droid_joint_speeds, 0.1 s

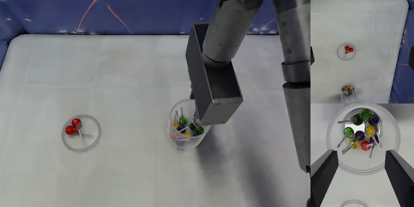R joints 155 -111 -97 -58 -2 125 106, 490 -77 167, -2 0 -100, -100 -8 2, 40. L joints 115 -107 91 94 -21 45 -86, 456 384 415, 28 -2 -96, 96 0 28, 80. Camera 279 29 601, 45 -4 -89, -3 -100 3

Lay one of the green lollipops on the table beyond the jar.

[-0.23, 0.12, -0.01, 0.00, 0.01, -0.13, -0.02, 0.75, 0.00, 0.00, 0.00, 0.00, 0.00, 0.00, 0.00, 0.00]
